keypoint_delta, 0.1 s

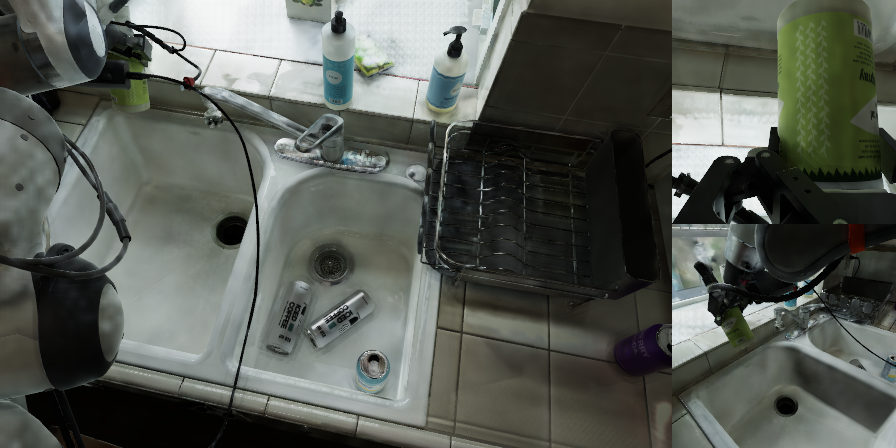R -397 621 684, -3 89 46, -100 -6 5, 67. Camera 828, 0 88 47, 100 0 0

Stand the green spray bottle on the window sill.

R504504532452469547533474535
